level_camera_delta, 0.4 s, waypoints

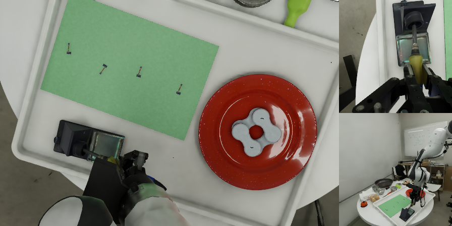R -119 776 -223, -36 92 14, 35 -1 94, 18. Camera 855, -3 99 -15, 100 3 0

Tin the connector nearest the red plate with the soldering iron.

R501496498500500500482
